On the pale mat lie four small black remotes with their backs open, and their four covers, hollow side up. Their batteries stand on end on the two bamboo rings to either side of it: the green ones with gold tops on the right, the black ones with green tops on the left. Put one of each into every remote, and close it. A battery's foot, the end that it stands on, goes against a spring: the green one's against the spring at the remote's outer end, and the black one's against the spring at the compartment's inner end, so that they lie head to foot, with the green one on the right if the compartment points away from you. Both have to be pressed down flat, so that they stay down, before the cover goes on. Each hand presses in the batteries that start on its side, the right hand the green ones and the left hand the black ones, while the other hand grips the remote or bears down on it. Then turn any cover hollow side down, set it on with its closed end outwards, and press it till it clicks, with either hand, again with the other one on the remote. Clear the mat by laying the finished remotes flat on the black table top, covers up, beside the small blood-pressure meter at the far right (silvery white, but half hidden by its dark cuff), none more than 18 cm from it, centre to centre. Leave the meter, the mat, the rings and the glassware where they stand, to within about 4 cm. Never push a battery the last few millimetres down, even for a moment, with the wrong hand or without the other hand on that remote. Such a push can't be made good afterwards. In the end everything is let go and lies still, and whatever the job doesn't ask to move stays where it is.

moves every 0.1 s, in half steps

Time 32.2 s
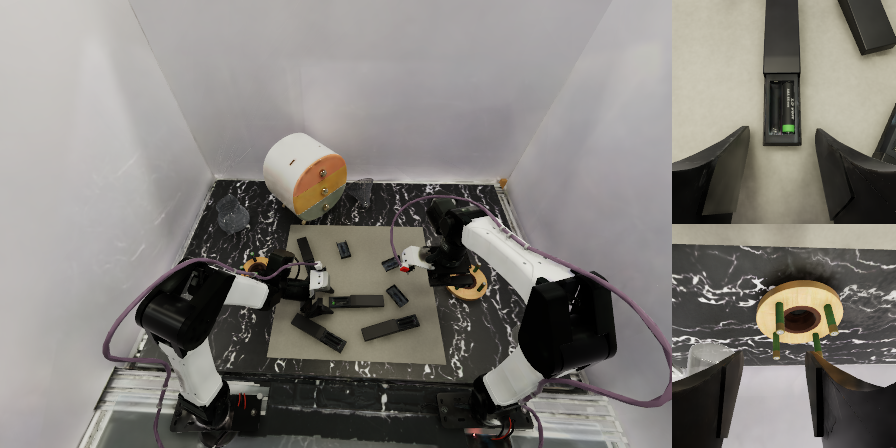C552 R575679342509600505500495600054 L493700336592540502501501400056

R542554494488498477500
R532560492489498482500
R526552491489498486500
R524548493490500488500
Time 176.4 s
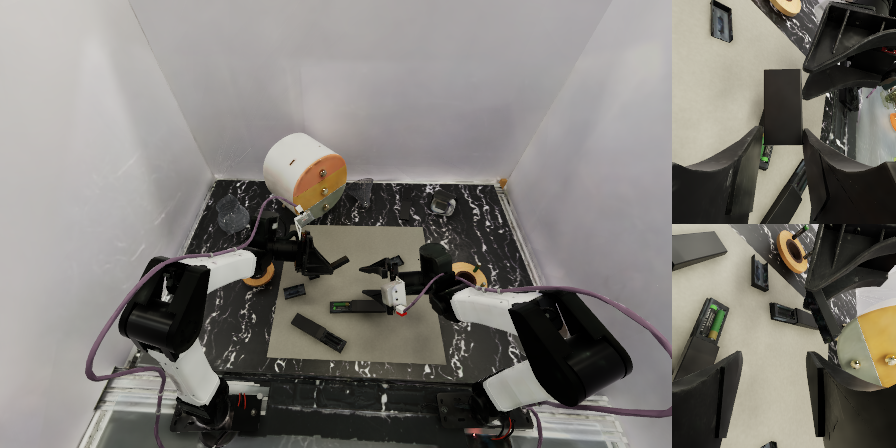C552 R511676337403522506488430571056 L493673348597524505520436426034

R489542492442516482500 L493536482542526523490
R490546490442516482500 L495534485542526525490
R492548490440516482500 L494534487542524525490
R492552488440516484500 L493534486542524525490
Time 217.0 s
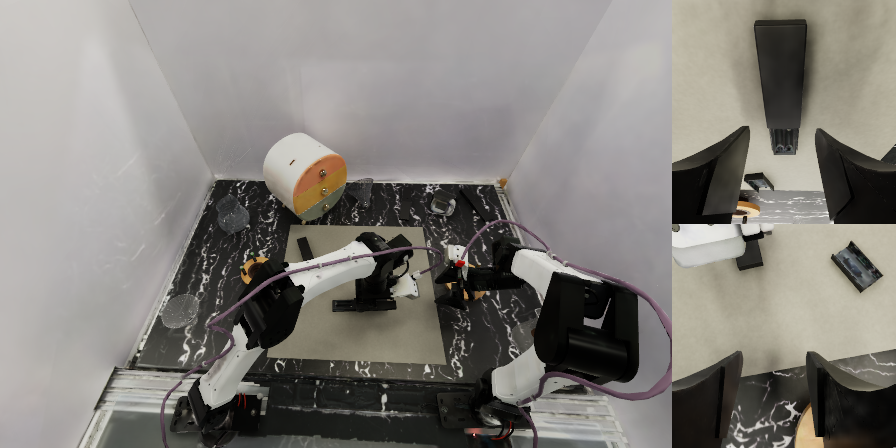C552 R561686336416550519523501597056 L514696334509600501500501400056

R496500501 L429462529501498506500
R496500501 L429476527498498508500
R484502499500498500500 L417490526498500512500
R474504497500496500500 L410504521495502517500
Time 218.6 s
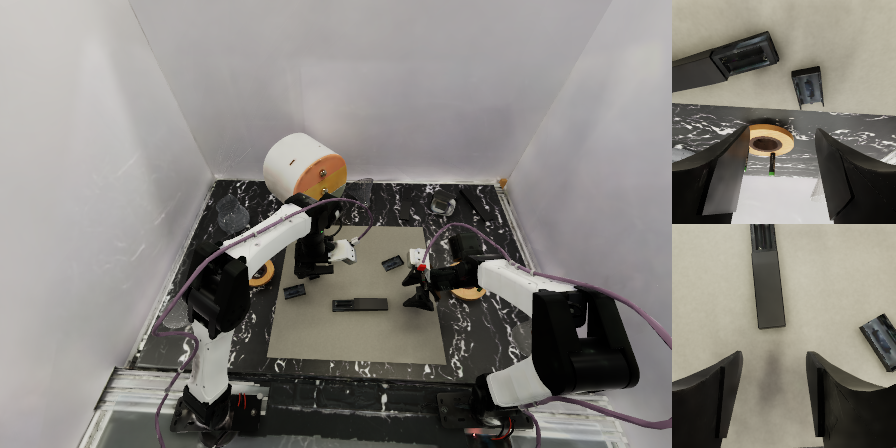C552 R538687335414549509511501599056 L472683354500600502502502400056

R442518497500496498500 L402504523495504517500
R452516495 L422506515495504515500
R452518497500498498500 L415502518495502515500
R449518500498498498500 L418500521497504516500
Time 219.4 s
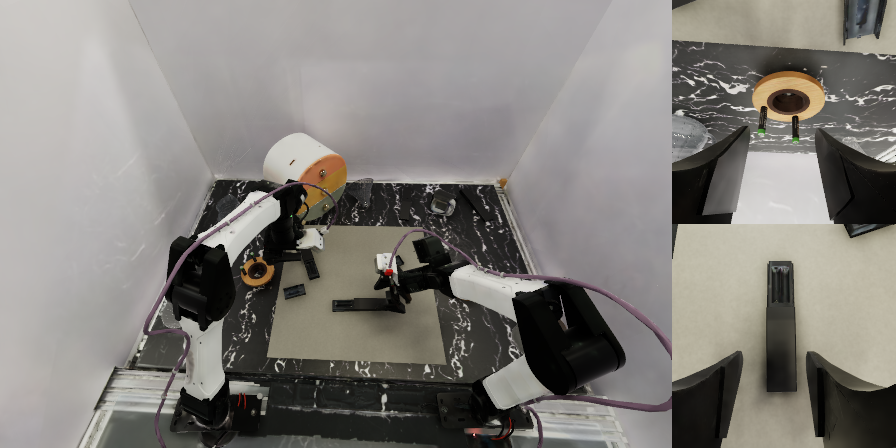C552 R520688332413549501501501600056 L451680362493600502502503400056

R442522515502498498500 L417496528497504516500
R447520520506500501500 L419502527497504516500
R461514523508500502500 L437510518495504513500
R474524517506502501500 L444524513493502513500
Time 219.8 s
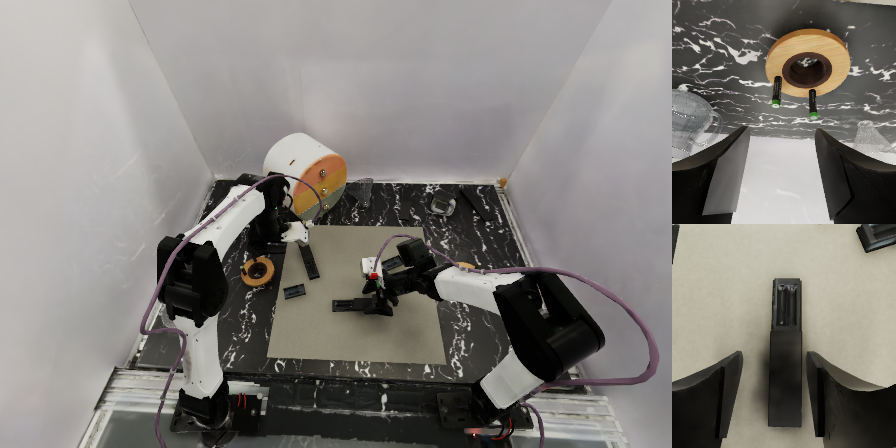C552 R512692331413550497498502600056 L439676367489599505502505400056

R487532516 L451534511491502513500
R491540513504502499500 L462548509489502512500
R497548505 L471560504490502510500
R500542500 L478562500488500510500
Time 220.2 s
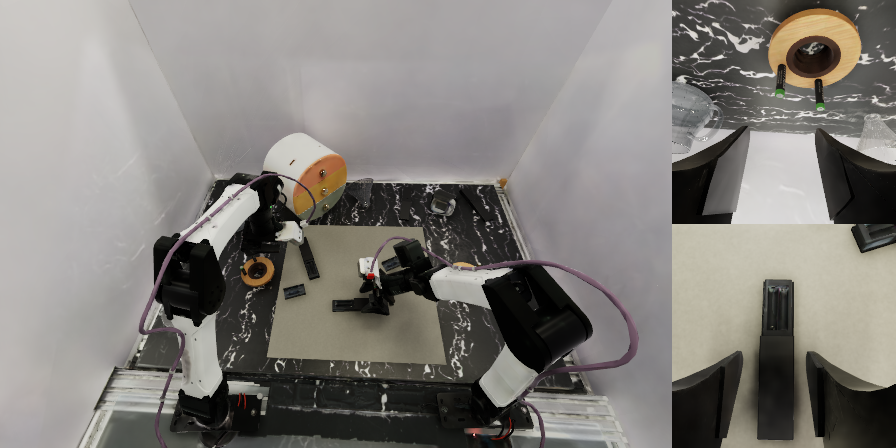C552 R511695333413549498498501600056 L435677368488599505501505400056

R502538498 L484570501488500510500
R502532498 L485572501488500510500
R502530498 L486572499488500510500
R503530496 L486572499490500508500
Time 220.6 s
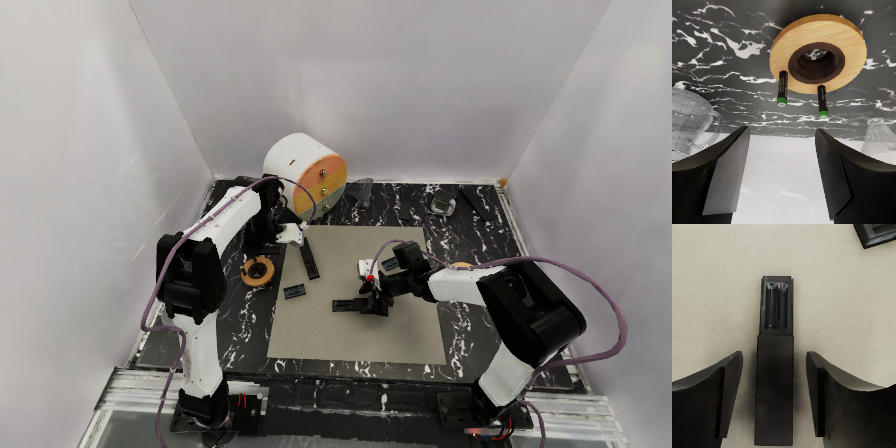C552 R510697333413549498498501600056 L435679369487599504500504400056

R503528496 L486568499490500508500
R503526495 L485568501490500508500
R505526495 L485566501490498508500
R505524493 L486566499490498508500
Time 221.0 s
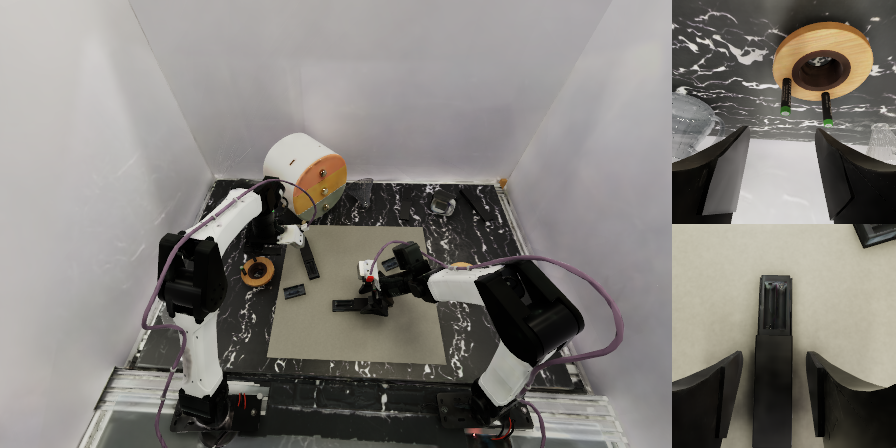C552 R510698334413549498498500600056 L435682370487599505500505400056

R505524493 L484564497488498508500
R505524493 L485560495488498508500
R503522495 L485556495488498508500
R503520495 L485552493488498508500
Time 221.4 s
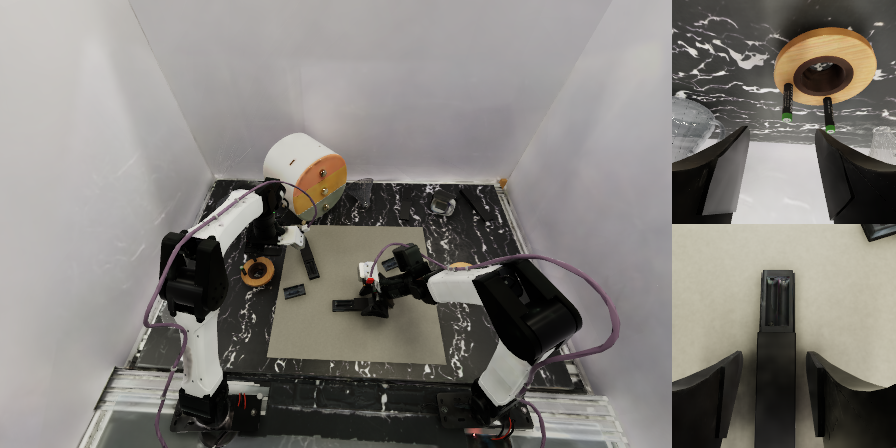C552 R511700333413550498499501600056 L435684370487599505500505400056

R502512498 L483550493488498508500
L483550493488498508500
L483550493488498508500
L485546491490498508500
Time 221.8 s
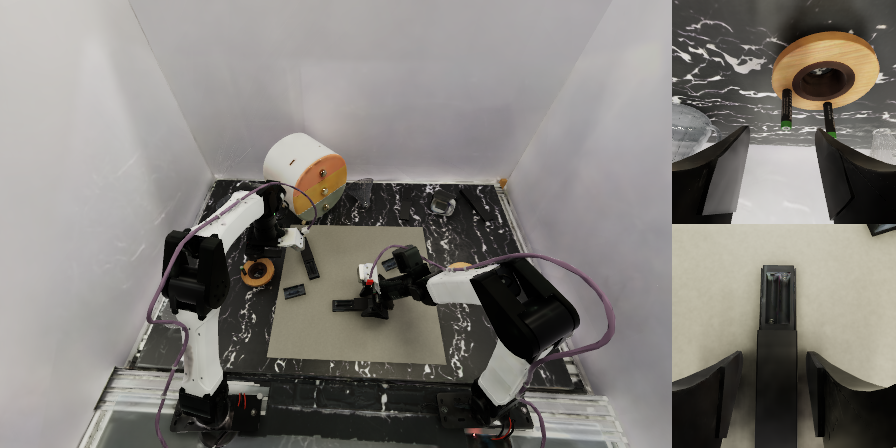C552 R511701333413550499499500600056 L434687370486599502500502400056

L489530492493500507500
L496508499
L499496504
L502494502
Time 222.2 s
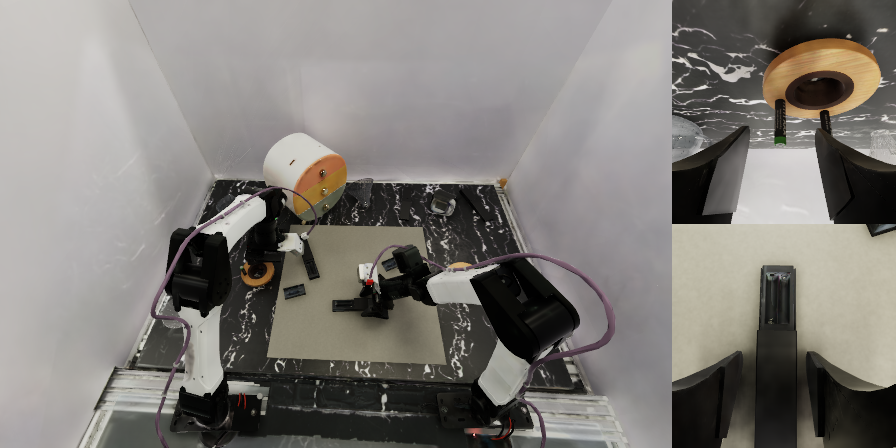C552 R511701333413550499499500600056 L433691369483599499500499400056

L502494502
L502494502
L502494502
L502494500
L502494500
L502494500
L502494500
L502496502
L504496503
L503496505504500499500
L503496507
L501496506
L501496504
L501496504
L501496504
L500496502
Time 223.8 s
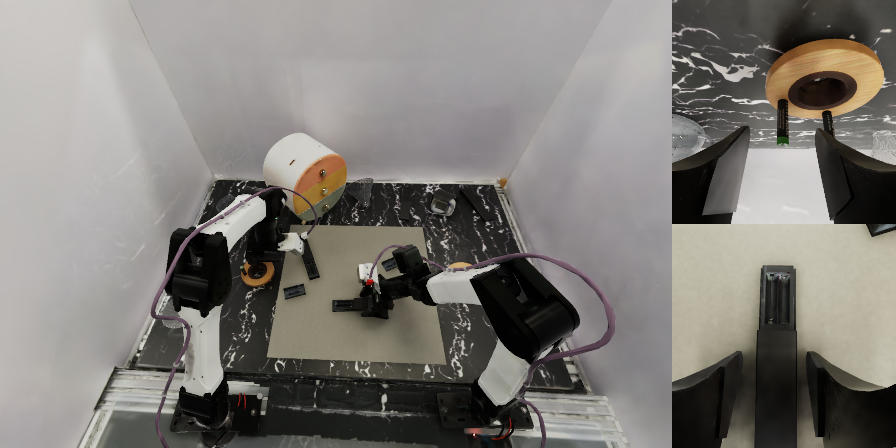C552 R511701333413550499499500600056 L433691370483599500500500400056

R498500498498500500462 L500496502502500500460
R498500500498500500462 L500496500500500500460
R500500500500500500473 L500496498500500500460
R500500500500500500486 L500496498500500500483
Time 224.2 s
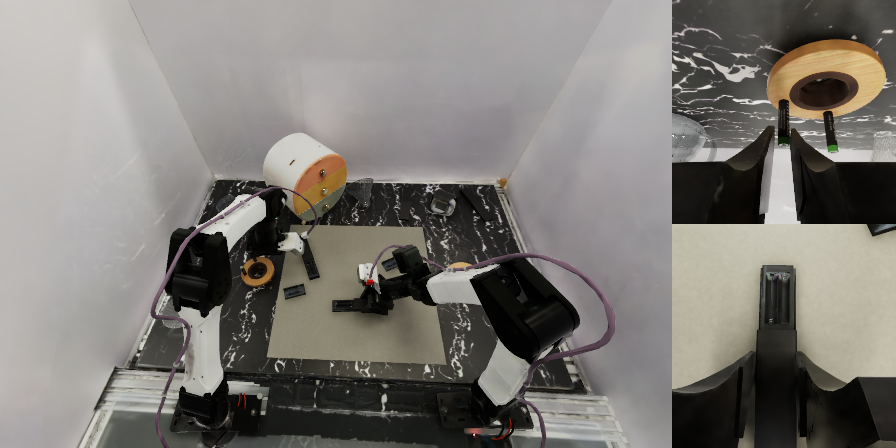C552 R511701333413550499499500600033 L433691370484599500500500400011

R500500500500500500486 L500496500500500500489
R500500500500500500486 L500496500500500500492
L500496500500500500492
L500496500500500500492
L501482504504500499492
L502466511506500499492
L505450507507500497492
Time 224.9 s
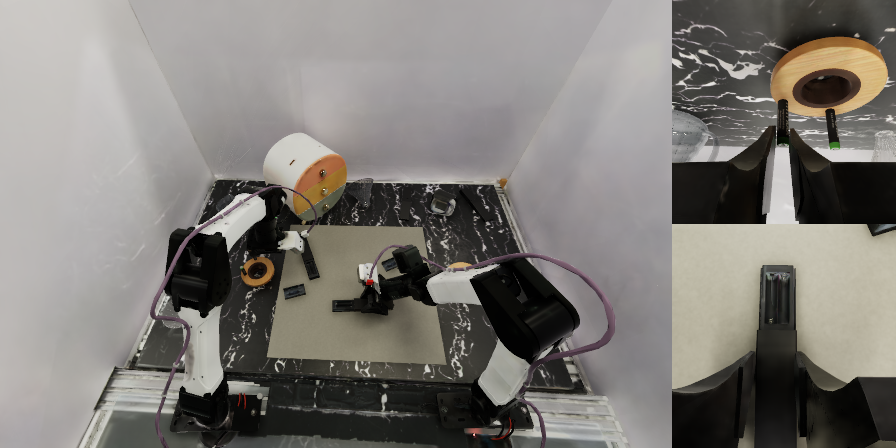C552 R511701333413550499499500600033 L433689371484599502500502400010

L506438501505500497492
L518444481500500490492
L529456465495500483492
L549480447492502470492
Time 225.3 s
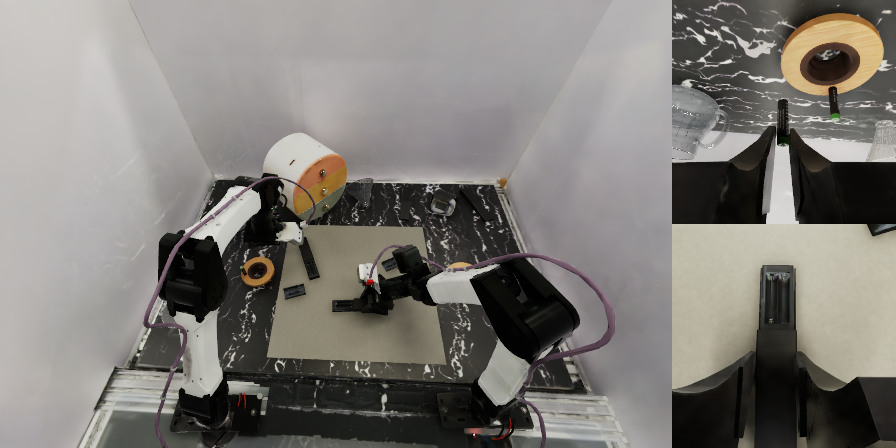C552 R511701333413550499499500600033 L435679371488599507500507400010

L568500436490502459492
L584518427490502449492
L596530425489502445492
L583530451493502454492
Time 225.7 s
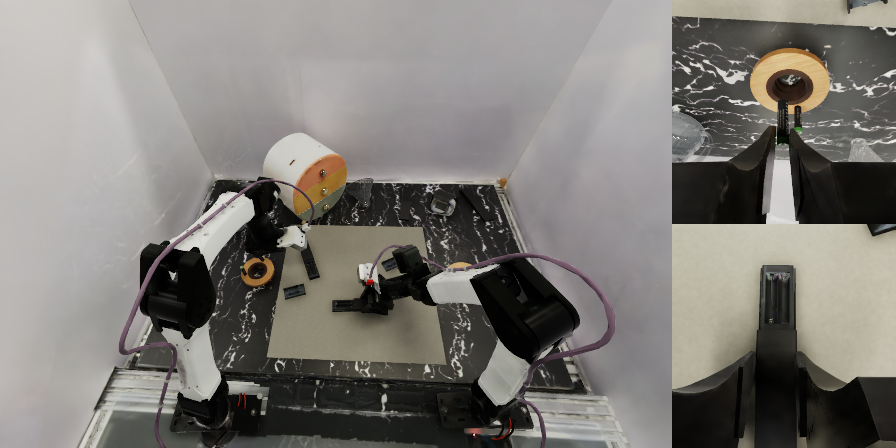C552 R511701333413550499499500600033 L443678361507600504499504400010

L588528458495500452492
L592528459498500449492
L577526462496498456492
L586522458497500453492
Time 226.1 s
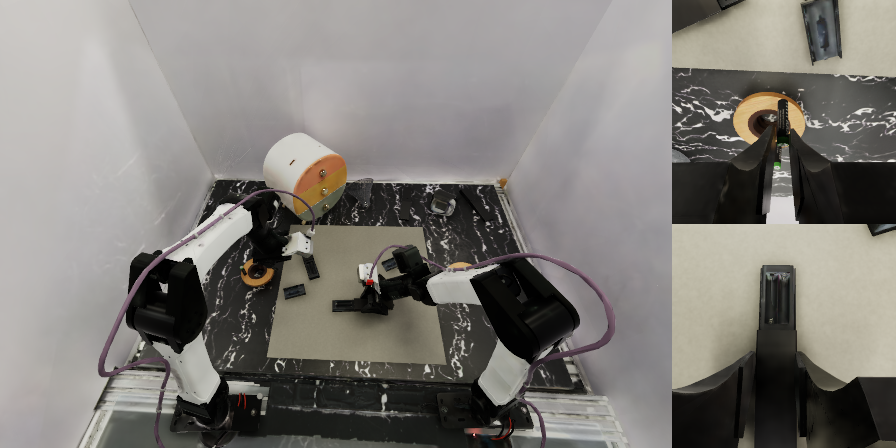C552 R511701333413550499499500600033 L452680355525597503499504400010

L594518459498500447492
L579522463497500455492
L586520458496500450492
L594516459496500446492
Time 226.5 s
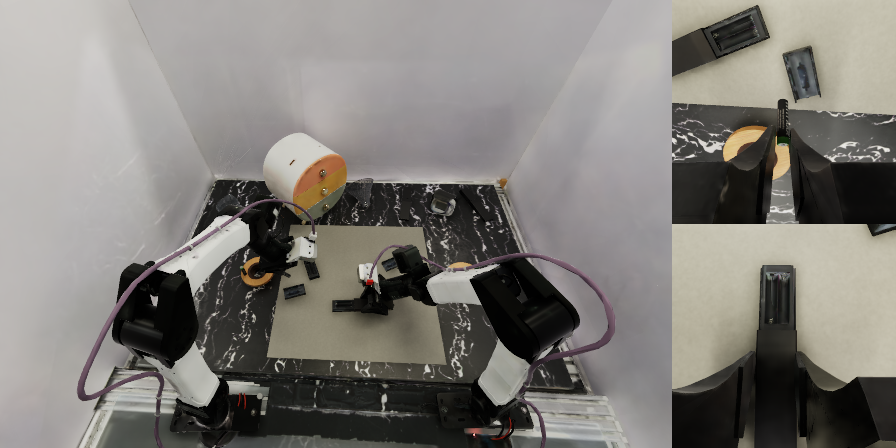C552 R511701333413550499499500600033 L459681350540591504500505400010

L581518463495500454492
L588514458496502450492
L596510460497502444492
L581512463495502452492
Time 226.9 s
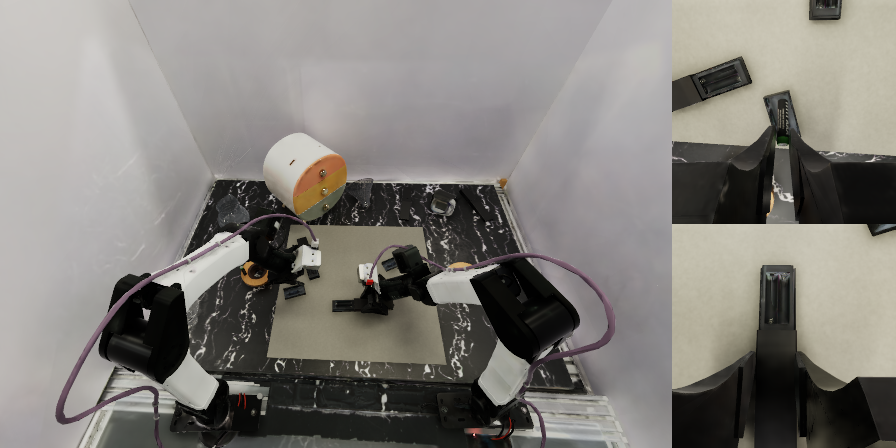C552 R511701333413550499499500600033 L469684343559581504501504400010

L588508458496502448492
L593504461497502442492
L579506463495502452492
L582506465495504452492
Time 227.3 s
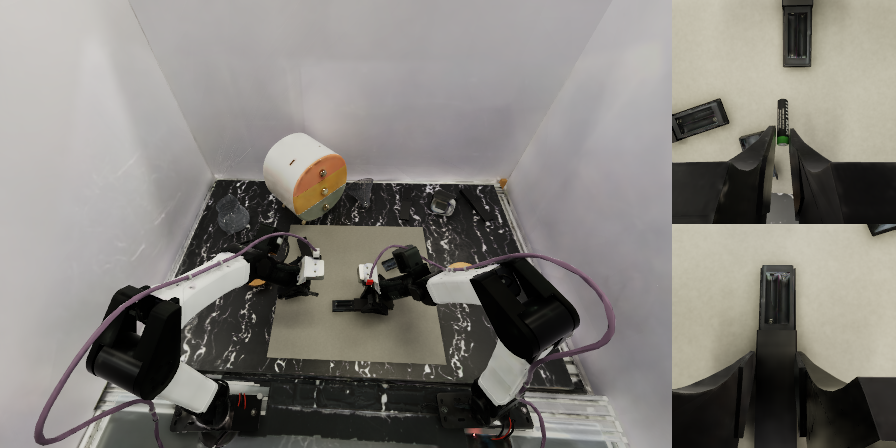C552 R511701333413550499499500600033 L478686337572569504502504400010

L582502476497504455492
L568506475498504461492
L562512476496504469492
L554512486497502475492
